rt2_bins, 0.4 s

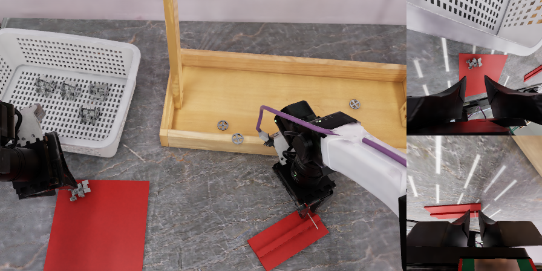R 256 -198 26, 0 -1 -100, 48 -88 1, 21. L 272 284 76, 37 -22 -90, 18 -94 30, 45. Camera -23 -3 841, 47 2 -88, 3 -100 0

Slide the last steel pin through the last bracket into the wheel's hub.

0 128 128 127 128 128 128 194 128 129 124 126 146 184 117
